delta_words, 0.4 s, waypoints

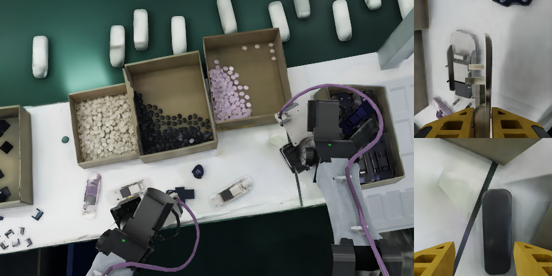R 207 1057 234, -4 96 28, 86 -11 50, 44. L -160 1068 103, -19 87 45, 35 49 -80, 9. Camera 1107, 0 97 24, 100 0 0

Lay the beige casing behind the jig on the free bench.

R left 1 up 1 away 8 tipaway 2 ccw 2 tipright 1 L left 1 down 12 away 4 tipnear 1 tipleft 1 close 9
